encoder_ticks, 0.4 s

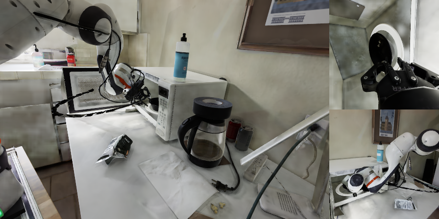R joints 7 51 21 -88 -96 134 26, 763 230 103, 69 -33 -65, -58 29 -76, 40. Camera 59 -511 468, 71 60 -37, 67 -74 8
2126,2625,2287,1050,956,3578,2344,40

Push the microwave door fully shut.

2095,2426,2362,837,1088,3557,2356,40
